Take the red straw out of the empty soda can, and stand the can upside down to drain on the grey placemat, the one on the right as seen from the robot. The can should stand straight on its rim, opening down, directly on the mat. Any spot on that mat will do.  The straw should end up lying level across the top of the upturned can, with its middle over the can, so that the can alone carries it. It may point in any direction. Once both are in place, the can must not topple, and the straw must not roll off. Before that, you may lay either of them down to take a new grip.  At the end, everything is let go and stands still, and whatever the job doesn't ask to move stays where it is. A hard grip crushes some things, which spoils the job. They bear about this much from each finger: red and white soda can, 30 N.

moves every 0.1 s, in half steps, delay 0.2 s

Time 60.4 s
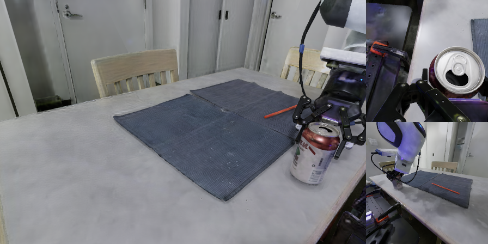C529 R567568344452571448426500568069e615416324

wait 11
R499486502
R499470504
R495456530
R493446555
R492454559
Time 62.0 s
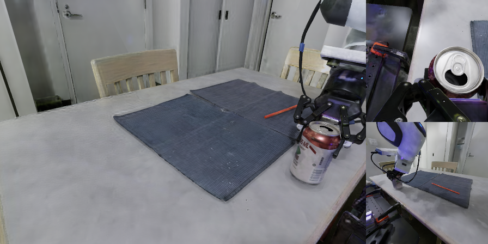C529 R566567344452570447426500567064e616416323

R492466552
R495480537
R494488527
R494490524
R493492526
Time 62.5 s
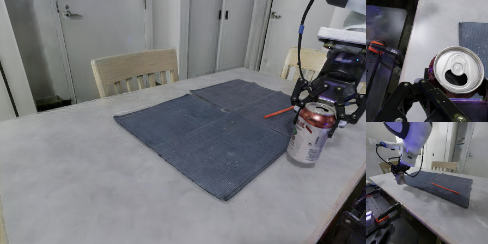C529 R566560351452571448426498567064e618415320

R495494523
R496496517
R497500512
R496500509
R496502509
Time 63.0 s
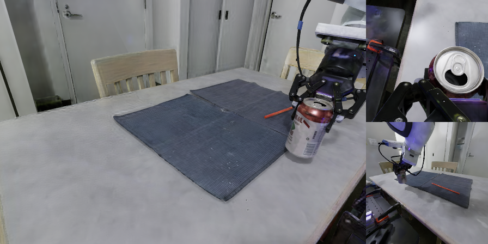C529 R566559354452571449426498567064e618415320

R496502509
R495502508
R496504507
R498504503
R497504501
